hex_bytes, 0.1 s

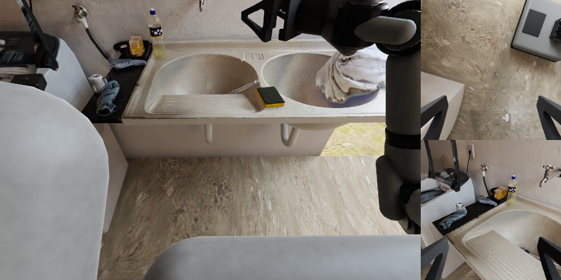R 100 124 478, -69 11 71, 72 1 69, 89. L -363 302 300, 33 94 11, 31 1 -95, 89. Base. Camera 479, -1 72 69, 100 1 0

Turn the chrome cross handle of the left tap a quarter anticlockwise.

80080080080080080001D80080080080080080003483E808800
